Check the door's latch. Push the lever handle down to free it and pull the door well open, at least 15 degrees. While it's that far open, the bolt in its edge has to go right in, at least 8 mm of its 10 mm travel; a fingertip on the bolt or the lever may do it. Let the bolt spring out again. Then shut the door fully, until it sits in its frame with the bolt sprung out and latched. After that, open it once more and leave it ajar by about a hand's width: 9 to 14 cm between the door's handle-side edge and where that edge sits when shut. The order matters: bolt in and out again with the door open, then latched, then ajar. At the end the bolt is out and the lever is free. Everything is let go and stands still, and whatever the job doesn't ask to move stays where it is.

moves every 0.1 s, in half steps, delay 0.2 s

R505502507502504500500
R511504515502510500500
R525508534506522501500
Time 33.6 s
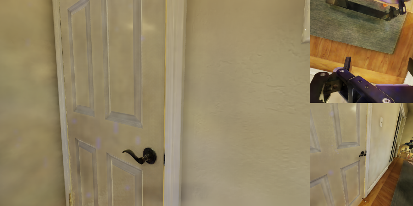C507 R410531289487599489408492538087e356435199

R539512554510534503500
R557516579514550505492
R570520599517562508492
R586526620519574510489
R597530633521584510495
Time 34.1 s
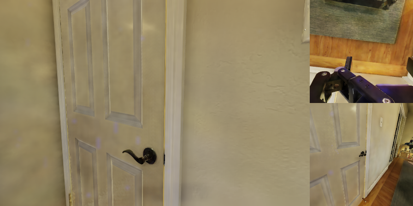C507 R415533296486599497415490552082e360434204

R609534648523592512491
R617536657525598512494
R624538666527604512489
R628540668527606512493
R628540668527606512490
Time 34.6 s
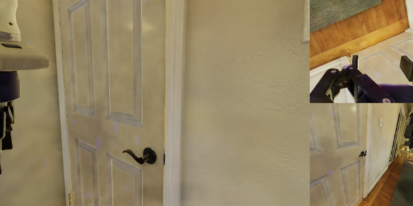C507 R431538318486597519449477583068e370431219

R623542670527604512494
R618540665527600512491
R610538660527596512495
R601536648525588512492
R594532637525580510500
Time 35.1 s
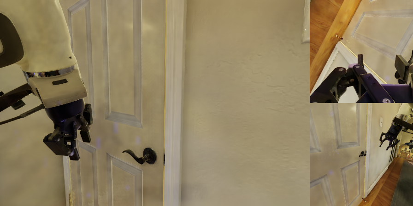C507 R454544347502591541511459591054e384435239

R582526616521568510494
R574522599517558508500
R558516573514544505500
R545510554510532503500
R531504533504520500500
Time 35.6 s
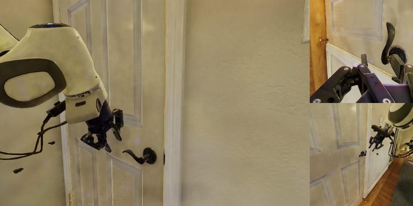C507 R470550371520585548556449566043e393445258

R522500518502512498500
R515498509500506498500
R510498503
R508500501
R508500501
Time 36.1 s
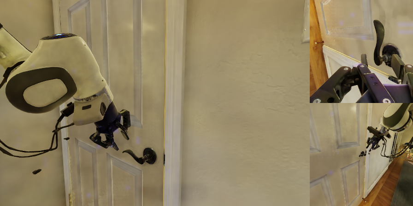C507 R474551376524584549562448559043e394449264

R506502503
R504502502
hold
hold
hold
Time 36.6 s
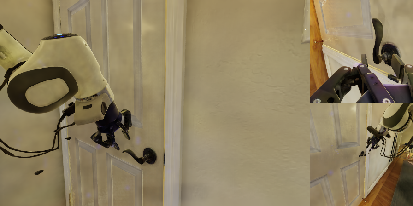C507 R475551376525584548562448558043e394449264

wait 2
R503504508
R505510516
R513528533
R518546548
R525566558
R529582563
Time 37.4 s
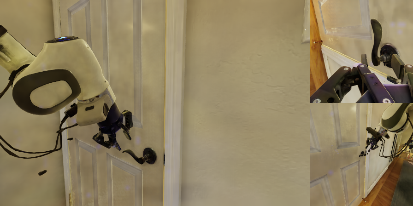C507 R476553378526584548562448558043e395451267

R529584563
R529582559
R526562548
R523544540
R516522527506500503500
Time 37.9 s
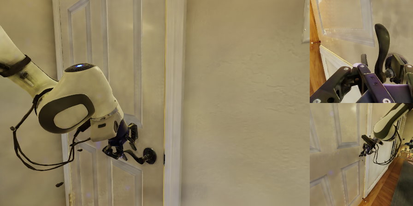C507 R479567387526585547562448559043e399462276

R511506517506500505500
R505498510506500505490
R502496504504500504490
R500496504504500504493
hold
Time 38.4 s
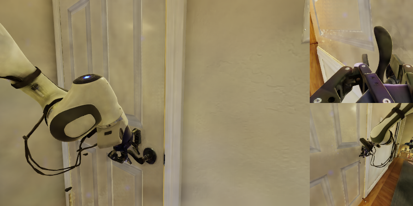C507 R482571391527584547562447559036e402468280

hold
hold
hold
hold
hold
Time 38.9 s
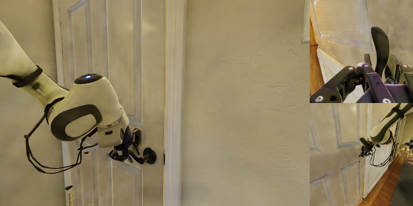C507 R482571391526584548563448557033e403468279

hold
R498500498498498500466
R498500498498498500466
R498500498498498500470
R498502498498500500481
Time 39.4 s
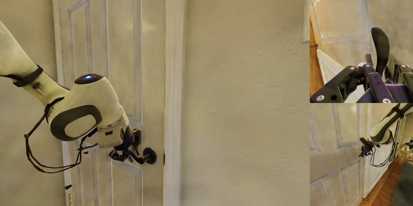C507 R482571391525584549563447558030e403468279

R498502498498500500482
R498502498498500500482
R498502498498500500482
hold
hold
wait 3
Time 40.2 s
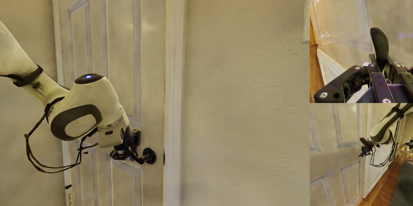C507 R482571391525584548562448558018e403468279

hold
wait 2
R500504498496500496490
R500506498491500489490
R502514496480500476490
R504520496471500463490
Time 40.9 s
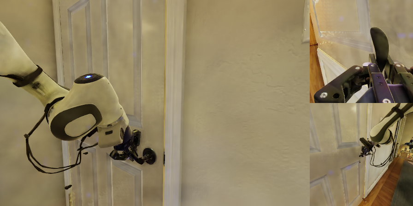C507 R482571391526584548562448559018e401468280

R507524495466500455490
R507524493464500453490
R509524493462500450490
R511524491462500450490
R511522489462500450490
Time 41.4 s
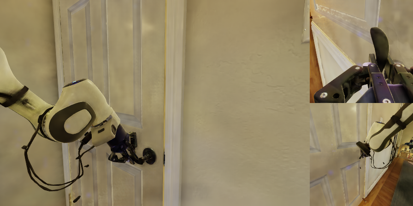C507 R482575390545583532550446568018e387474289

R513522489460500450490
R513518491468498457490
R516516497473496463490
R508510497484496476490
R501508492489498485490
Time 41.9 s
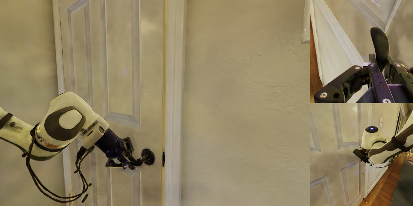C507 R483578387567573513537452579018e370487297

R480506472495502492490
R462506454495506493490
R436504430498512500490
R415502414502514504490
R394498402513518517490
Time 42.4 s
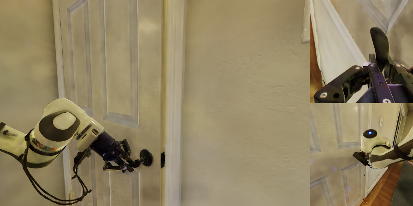C507 R482579385573568509535452581018e364491298

R377494397525520530490
R365488398537520539490
R356486399544518546490
R358482407550518549490
R361480413552516549490
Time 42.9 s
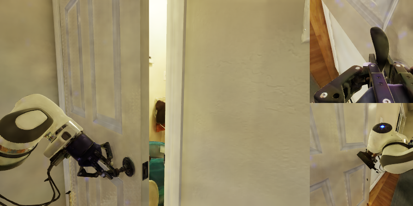C507 R465577370568573506550447569018e349479291

R376480427552512547490
R389478438552508545490
R412482452543504534490
R429486462532502527490
R452496474511500511490
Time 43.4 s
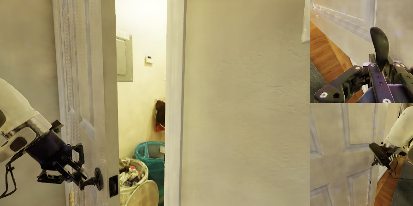C507 R446573358552583522570444545017e349458276

R472504481494498497490
R487512489475496484490
R497518492462496473490
R508520495455496464490
R522522498450496457490
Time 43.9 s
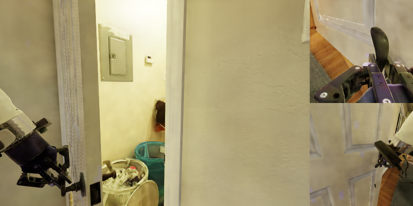C507 R438573353547586522574448544018e348453270

R530522501448494453490
R536522501446494453490
R538520499446492453490
R538518497444492453490
R536516497448492457490
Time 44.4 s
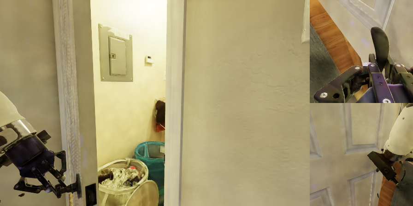C507 R438577350562578497564452559018e329470276

R537514495451492460490
R530510499464492471490
R526506500474492480490
R522504502483492486490
R516504501489494493490
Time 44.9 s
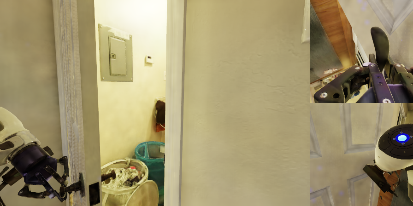C507 R440580349576562479555457572018e321488281

R512502501490494495490
R510502501492496497490
R510502499492496497490
R510502501494496499490
R508502501
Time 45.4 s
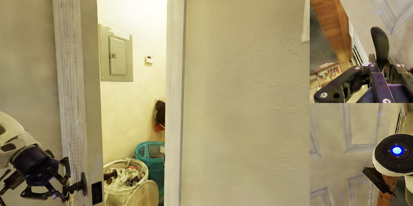C507 R442580349579557478552457574018e320492281

R506502499
R502502498
hold
hold
hold
